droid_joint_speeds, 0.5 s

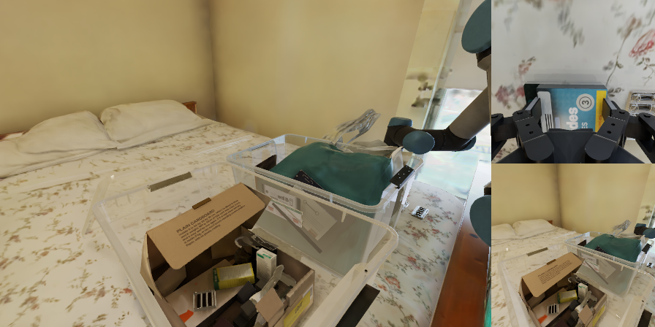R joints -225 -61 120 -146 -86 45, 461 -241 31, 2 9 -100, -100 -1 -2, 70. Camera 187 765 561, 68 -60 -42, -67 -74 -1

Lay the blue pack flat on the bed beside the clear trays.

[0.00, 0.02, 0.00, -0.02, 0.00, 0.00, 0.19]
